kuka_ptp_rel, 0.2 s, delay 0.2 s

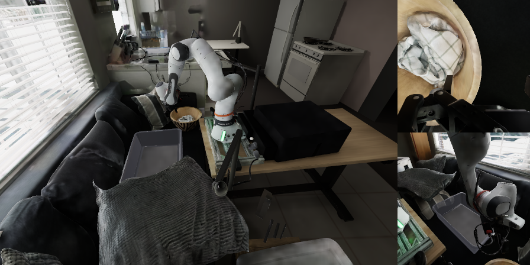R joints -46 46 -6 -114 -38 157 32, 333 -463 224, -22 -21 -95, 69 66 -31, 87. Camera 253 974 1078, -8 -80 -59, -99 10 0

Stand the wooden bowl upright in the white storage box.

PTP_REL {A1 -0.01, A2 -0.19, A3 0.02, A4 -0.23, A5 -0.31, A6 0.20, A7 0.33}
GRIP(87.4)
